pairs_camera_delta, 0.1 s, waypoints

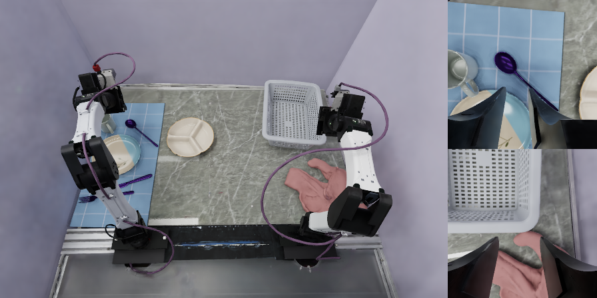R 387 -76 925, 10 -22 97, 99 8 -9, 52. L -424 -172 1003, 2 -28 96, 100 -8 -4, 28. Camera 970, 2 -50 -86

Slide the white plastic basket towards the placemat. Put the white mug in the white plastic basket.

R: position x=+10 y=-41 z=+15 rotation rx=+3.5 ry=-1.2 rz=+0.8 grip=+1 | L: position x=-46 y=-8 z=+25 rotation rx=-1.4 ry=-2.6 rz=+0.3 grip=+1
